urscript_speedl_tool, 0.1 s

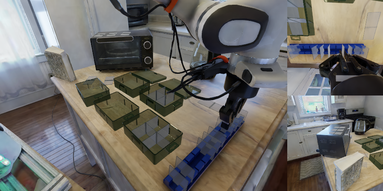R 242 329 337, -2 100 -1, 75 2 66, 13. Camera 384, -2 54 84, 100 4 0

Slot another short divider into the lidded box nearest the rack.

speedl(in_tool([0.000, -0.003, -0.006, 0.00, 0.00, 0.00]), a=5)
rq_move(213)
